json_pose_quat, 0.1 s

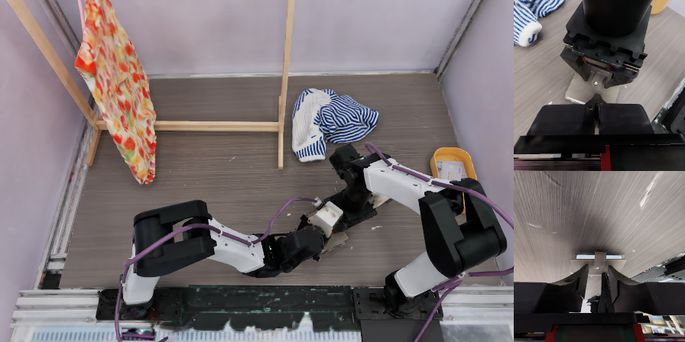R 201 -176 33, -1 1 -100, -90 -44 0, 40. L 172 -145 39, 62 -64 -45, -70 -71 4, 0. Camera -172 0 960, 50 2 -87, 0 -100 -3
{"right": {"position": [0.201, -0.176, 0.033], "rotation": [0.002, -0.847, 0.531, 0.007], "gripper": 0.040}, "left": {"position": [0.172, -0.145, 0.039], "rotation": [0.215, 0.793, -0.312, 0.477], "gripper": 0.000}}

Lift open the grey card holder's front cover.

{"right": {"gripper": 0.037}, "left": {"position": [0.173, -0.138, 0.030], "rotation": [0.196, 0.800, -0.318, 0.470]}}
